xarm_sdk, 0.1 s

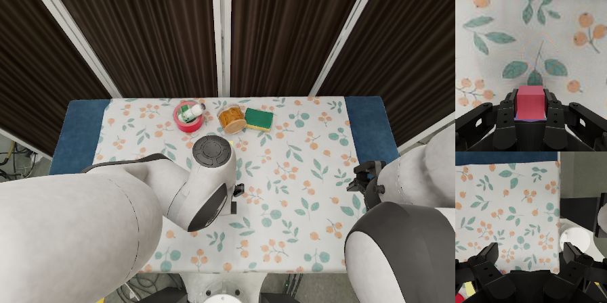R 326 -245 306, -1 -1 -100, -100 -2 1, 85. L 407 22 48, -1 -1 -100, -4 100 -1, 32. Camera 242 -17 773, 39 3 -92, 5 -100 -2
right.set_servo_cartesian([325.8, -245.0, 306.4, 179.3, -0.8, -89.0])
right.set_gripper_position(850)
left.set_servo_cartesian([406.7, 22.1, 48.3, -179.5, -0.8, -177.9])
left.set_gripper_position(320)

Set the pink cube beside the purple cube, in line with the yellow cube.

left.set_servo_cartesian([416.0, 18.8, 33.8, -180.3, -0.2, -176.8])
left.set_gripper_position(0)
